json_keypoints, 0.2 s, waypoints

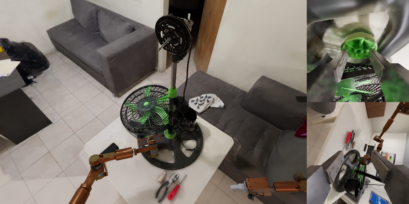R 517 -334 266, -1 87 -50, -1 50 87, 41. L 861 149 34, 48 18 -86, -36 93 0, 31. Base. Head 0 60. Camera 296 35 1187, 63 7 -78, 9 -100 -2
{"right": {"points": [517.3, -438.5, 325.5, 516.9, -349.5, 239.5, 516.4, -319.4, 292.0]}, "left": {"points": [804.1, 127.3, 136.8, 852.2, 173.2, 33.7, 870.3, 125.6, 33.5]}, "base": [0.0, 0.0, 0.000], "head": [0.001, 1.051]}

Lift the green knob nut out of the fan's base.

{"right": {"points": [517.4, -438.5, 325.6, 516.9, -349.5, 239.5, 516.4, -319.4, 291.9]}, "left": {"points": [808.3, 122.8, 136.6, 855.5, 167.3, 32.6, 873.2, 120.1, 32.6]}, "base": [0.0, 0.0, 0.001]}
